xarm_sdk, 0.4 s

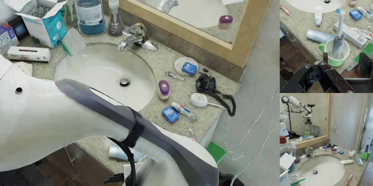R 354 -321 195, 45 55 -71, 77 -64 -1, 59. Camera 132 -474 874, 44 41 -80, 68 -74 0
arm.set_servo_cartesian([354.0, -321.2, 195.2, -179.3, -45.0, 50.0])
arm.set_gripper_position(568)

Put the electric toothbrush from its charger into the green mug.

finish()
